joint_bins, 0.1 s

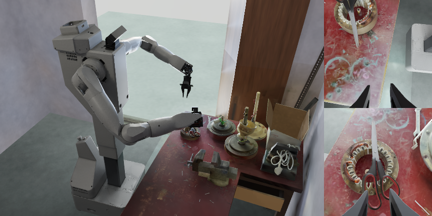R joints -51 -23 60 73 -5 -18 71, 623 70 153, -14 63 -76, 97 26 3, 27. L joints 31 78 -49 -100 30 9 62, 489 356 188, 5 -61 -79, -100 -9 0, 25. Torso joints -240. Base. Camera 869 -1494 1365, -24 79 -56, 96 29 0

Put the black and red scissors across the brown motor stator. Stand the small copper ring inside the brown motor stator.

134 120 121 137 123 120 122 80 128 128 128 128 128 128 128 72 128 128 128 128
